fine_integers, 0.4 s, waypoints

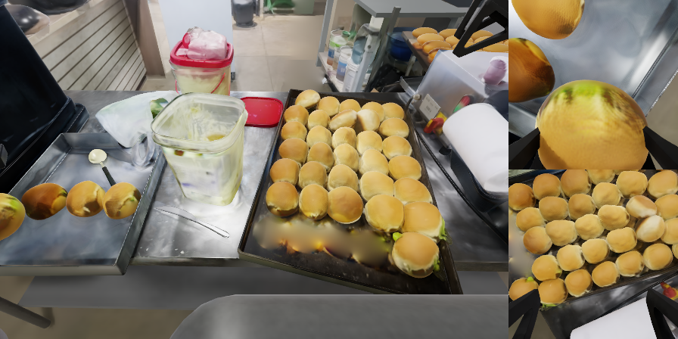R 523 -293 348, 21 36 -91, 87 -50 0, 89. L 323 538 122, 12 -22 -97, -87 -50 1, 65. Base. Camera 65 61 500, 70 0 -71, 0 -100 0
52288,-29337,34781,-24916,-14390,-5517,8923,32282,53816,12217,25922,-14920,3221,6462,0,0,0

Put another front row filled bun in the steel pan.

52274,-29321,34785,-24935,-14396,-5521,8923,32200,55191,7933,25729,-14907,3021,6196,0,0,14
